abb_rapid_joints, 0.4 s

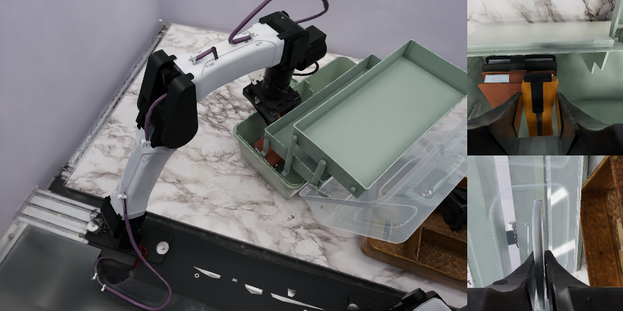R joints -42 63 17 18 -68 60, 263 -316 153, 87 46 -17, -12 -15 -98, 7. L joints -36 127 123 -83 -10 -93, 356 46 121, 14 12 -98, 84 -55 5, 35. Camera -119 0 714, 49 16 -85, 30 -95 -1
T_ROB_R: MoveAbsJ [-41.9,62.5,17.4,17.8,-67.9,60.3], vmax, fine, tool0;
T_ROB_R: g_MoveTo 7.3;
T_ROB_L: MoveAbsJ [-36.1,126.7,122.8,-83.1,-10.0,-92.8], vmax, fine, tool0;
T_ROB_L: g_MoveTo 35.4;

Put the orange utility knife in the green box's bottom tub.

T_ROB_R: g_MoveTo 0.0;
T_ROB_L: MoveAbsJ [-36.1,126.6,122.8,-83.1,-10.2,-92.8], vmax, fine, tool0;
T_ROB_L: g_MoveTo 27.5;
